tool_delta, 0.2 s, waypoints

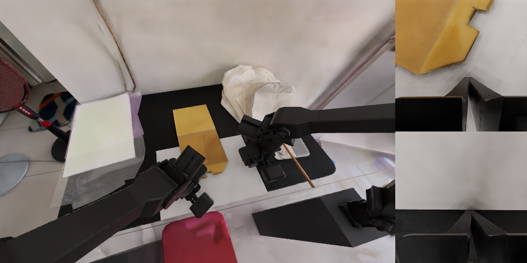R 232 517 211, 6 100 0, -22 2 97, 0. L -16 515 121, 26 94 23, 67 0 -74, 0. Camera 530, 1 83 56, 100 -1 0

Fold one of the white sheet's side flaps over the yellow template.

R500500500501502500500
